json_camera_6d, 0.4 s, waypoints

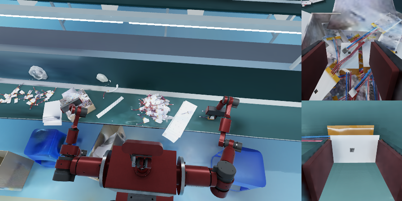R 545 149 1451, -1 54 84, 99 12 -7, 42. L -688 15 1406, -48 -18 86, 79 -51 33, 41. Camera 1335, 1 -53 -84
{"right": {"position": [0.545, 0.149, 1.451], "rotation": [0.142, -0.833, 0.534, 0.990, 0.125, -0.069], "gripper": 0.042}, "left": {"position": [-0.688, 0.015, 1.406], "rotation": [-0.378, -0.839, -0.390, 0.792, -0.512, 0.332], "gripper": 0.041}}

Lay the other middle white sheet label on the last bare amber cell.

{"right": {"position": [0.545, 0.149, 1.456], "rotation": [0.138, -0.835, 0.533, 0.990, 0.120, -0.069], "gripper": 0.038}, "left": {"position": [-0.688, 0.015, 1.406], "rotation": [-0.379, -0.839, -0.390, 0.792, -0.512, 0.332], "gripper": 0.042}}
